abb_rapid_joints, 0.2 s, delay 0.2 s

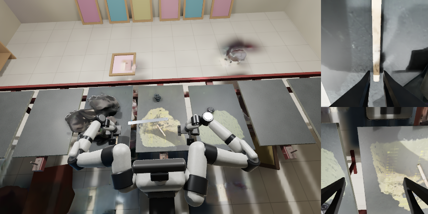R joints -4 74 -7 -141 -24 -50 -90, 305 -179 131, -1 2 -100, 2 100 2, 89. L joints -21 63 -27 -99 -75 -71 -41, 365 326 18, -2 -1 -100, -1 100 -1, 19. Camera -131 -14 1196, 53 1 -85, -3 -100 -2
T_ROB_R: MoveAbsJ [-3.8,74.2,-6.7,-141.3,-23.7,-49.9,-90.3], vmax, fine, tool0;
T_ROB_R: g_MoveTo 89.0;
T_ROB_L: MoveAbsJ [-21.2,63.3,-27.5,-98.8,-75.0,-70.8,-40.9], vmax, fine, tool0;
T_ROB_L: g_MoveTo 18.9;

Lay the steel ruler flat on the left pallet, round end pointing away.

T_ROB_R: MoveAbsJ [-3.2,74.5,-6.4,-141.9,-23.9,-49.6,-89.9], vmax, fine, tool0;
T_ROB_L: MoveAbsJ [-21.1,63.2,-27.3,-98.5,-75.0,-70.3,-41.3], vmax, fine, tool0;
T_ROB_L: g_MoveTo 21.5;
